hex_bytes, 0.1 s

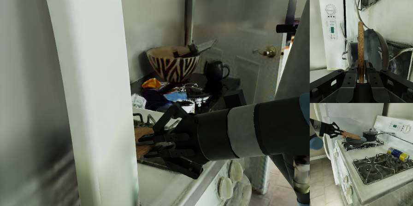R -9 297 581, -84 35 41, 32 94 -15, 10. Camera 467, 0 35 94, 100 0 0

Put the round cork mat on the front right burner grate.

87879B7F67DD7DB7FBFFF
